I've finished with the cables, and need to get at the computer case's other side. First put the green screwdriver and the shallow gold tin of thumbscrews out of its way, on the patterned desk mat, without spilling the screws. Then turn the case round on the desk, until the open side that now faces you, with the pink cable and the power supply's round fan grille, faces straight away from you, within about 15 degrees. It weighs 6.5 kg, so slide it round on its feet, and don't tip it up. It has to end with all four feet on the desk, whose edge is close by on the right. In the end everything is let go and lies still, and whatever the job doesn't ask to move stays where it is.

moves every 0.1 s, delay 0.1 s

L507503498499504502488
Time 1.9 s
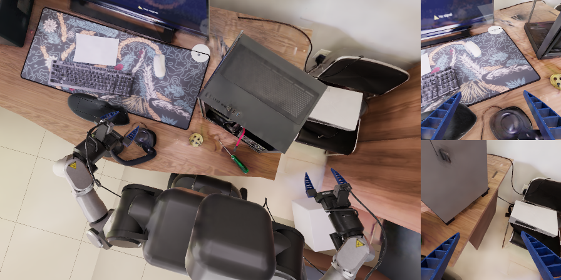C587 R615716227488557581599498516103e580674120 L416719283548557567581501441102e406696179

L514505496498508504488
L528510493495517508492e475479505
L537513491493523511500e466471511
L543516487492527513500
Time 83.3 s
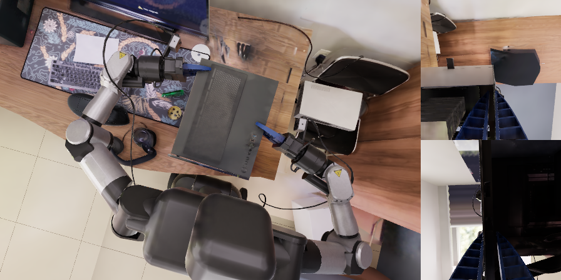C587 R542673271419501558500600499019e614676167 L503672317600499497499400500009e407664261

R512494513 L496505508500495501492e494495497
R512494513 L496505508500495501492
R512494513 L496505508500495502491
R512494514 L496505508500494502491
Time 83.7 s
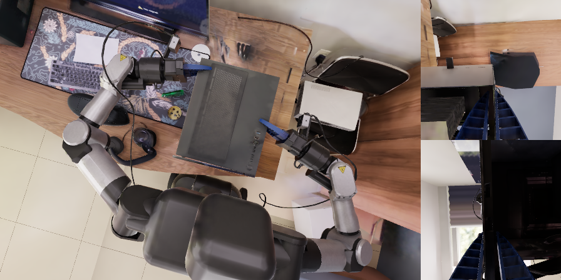C587 R544673274419501558500600499019e615677170 L504672318600499501499400500009e405664260

R512494514 L495505508500494501492
R511494514 L495505508500495501492
R508494511 L495505508500496501492
R506493509 L495505508500496501492
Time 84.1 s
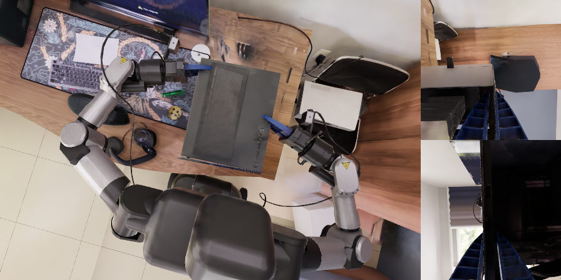C587 R548673277419501559500600499019e615677172 L504672318600499504499400499009e404663259

R504493507 L495505507500497501492
R503494505 L495505507500497501492
R503494504 L494505507500497502491
R503494504 L495505507500497502491
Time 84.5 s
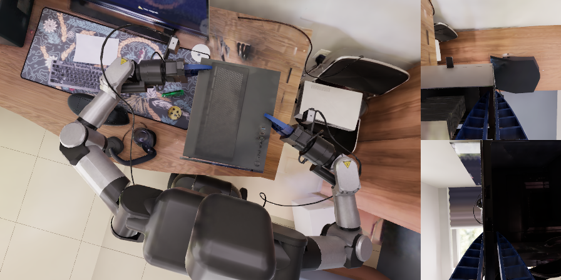C587 R548673278419501559501600499019e615677172 L504672318600499505499400499009e403663258

R502493504 L495505507
R502493504 L495505507
R502493504 L495505507
R502493504 L495505507
R502493504 L495505507
R502493504 L495505507
R502493504 L495505507
R502493504 L495505507
R502493504 L495505507
R503493506 L495505507
R505493507 L495504508
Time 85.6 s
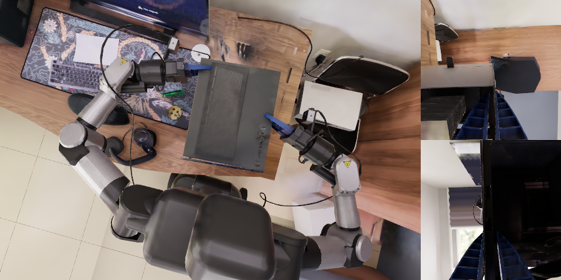C587 R548674278419501559501600499019e615677173 L504672318600499505499400499009e403663258

R506493509 L495505508
R508493511 L496505508
R510493514 L496505508
R511493515 L496505508
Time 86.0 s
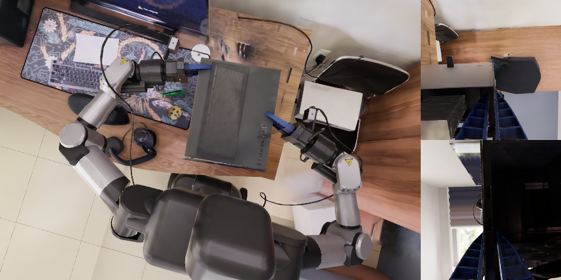C587 R550673280419501558500600499019e615677175 L504672319600499506499400499009e403663259

R511493516 L496505508
R510493515 L497505508
R510493515 L497505508
R510493515 L497505507
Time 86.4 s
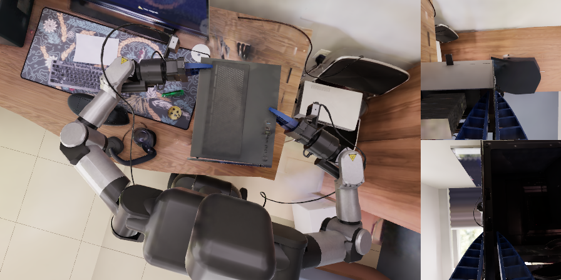C587 R552673284419501558500600499019e615677178 L505672320600499506499400499009e404663259

R510493516 L497505507
R510493517 L497505507
R510493517 L497505507
R510493516 L497505506
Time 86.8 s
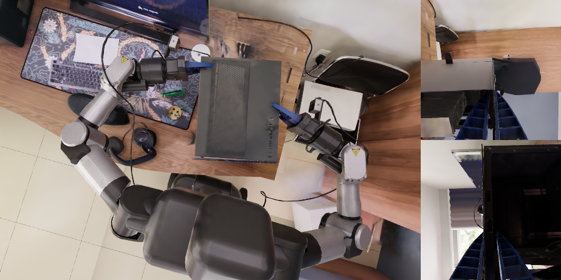C587 R555673288419501558500600499019e615677182 L505672320600499506499400499009e404663259

R509493516 L497505506
R509493516 L497505506
R508493516 L497505506
R508493516 L497505506
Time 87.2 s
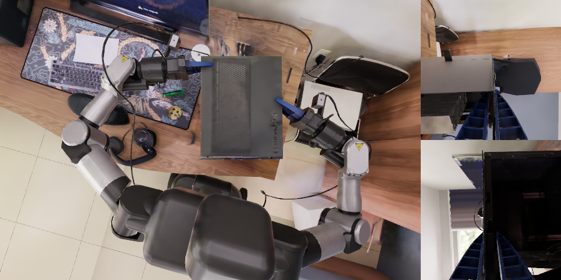C587 R557673292419501559500600499019e614677187 L505672321600499506499400499009e405663260

R507493516 L497505506
R507493516 L497505506
R507493516 L497505506
R506493516 L497505505
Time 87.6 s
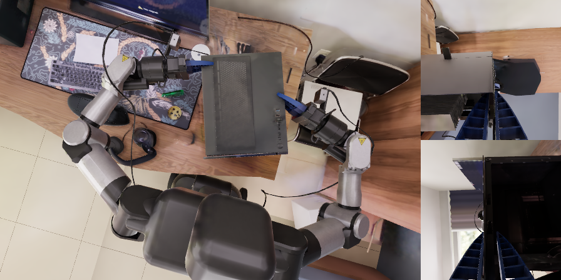C587 R559673296419501558500600499019e613677191 L506672322600499507499400499009e406664260

R507493517 L498505505
R507493517 L498505505
R506493517501503500490 L498505505
R507493517501503500490 L498505504
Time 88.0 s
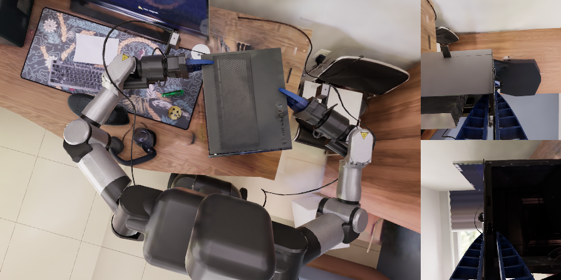C587 R561673300419501559500600498019e612676196 L506672323600499507500400499009e406664261

R506493518 L498505504
R506493517 L498505504
R504493516 L498505504
R504493516 L497505504
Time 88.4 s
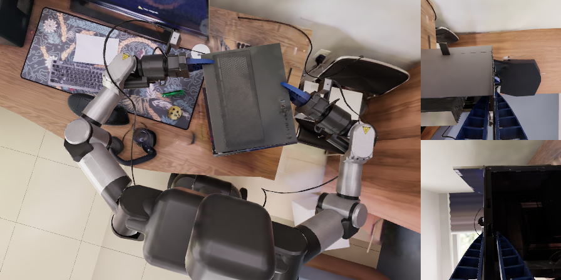C587 R563673305420502560501600498019e611676200 L506672323600499507500400499009e407664261

R503493516 L497505504
R503493516 L497505504
R502492515 L497505505
R501492515 L498505505
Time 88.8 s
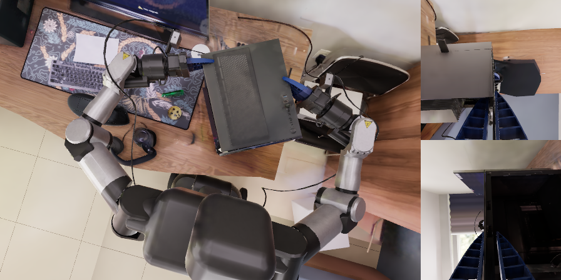C587 R564673310420502560501600498019e610675205 L506672324600499507499400499009e407664262

R501493513 L498505504
R500493511 L498505503
R501495507 L499504501
R501497504 L501504499
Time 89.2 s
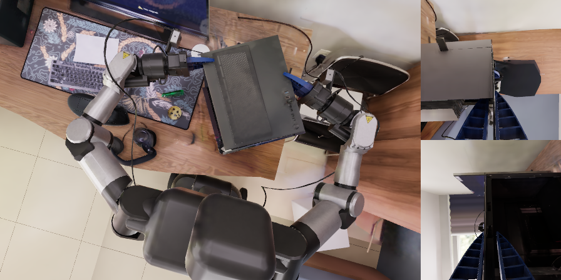C587 R565673313420502560501600498019e608674208 L506672325600500507500400499009e408664262

R501498502 L502503498
R501499502 L503502498
R501500502 L504501498
R501501502 L504500498
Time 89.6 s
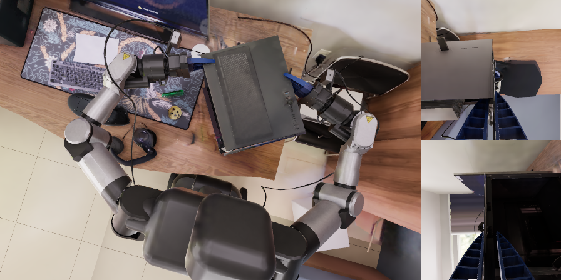C587 R565673312420501560500600499019e608674208 L507672324600500508501400499008e407663261

R501501503 L504500499
R500501504 L503501500
R500501504 L503501500
R500500504 L503501500
R500500504 L503501500
R500500504 L503501500
R500500504 L503501500
R500501504 L503501500
R500501504 L503501500
R500500504 L503501500
R500500504 L503501500
R500500504 L503501500
R500500504 L503501500
R499499503 L500501502
R499497502 L497502504
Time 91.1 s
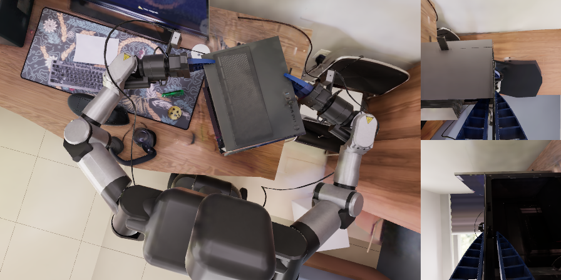C587 R565673312420500560500600499019e608674208 L507672323600501508501400500008e407663261

R499495503 L497502505
R499493503 L496503506
R499492504 L494504507
R498492504 L493504508
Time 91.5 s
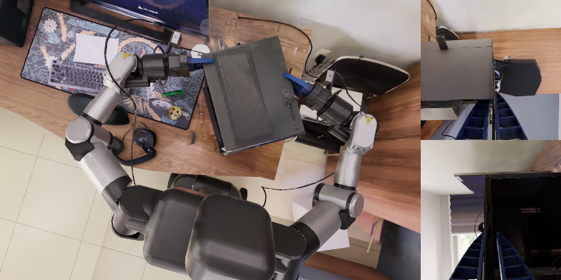C587 R565673312420501560500600498019e608674208 L507672324600500506500400500009e408664262

R499492506 L494504508
R499492507 L494504507
R500492509 L494504507
R500492510 L495505507500497501492
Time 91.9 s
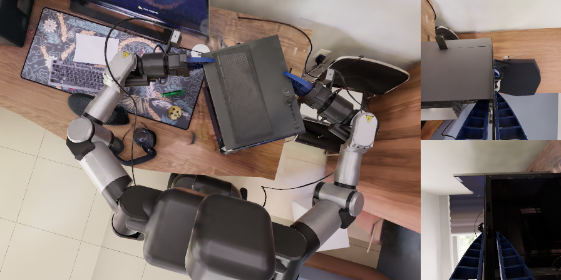C587 R565673314420502560501600498019e608674210 L506672324600499506499400500009e408664262

R500492512502500501490 L495505507500497501492
R501493514 L495505506500497501492
R501493515501499501490 L495505506500497501492
R501493515 L496505506500497501492
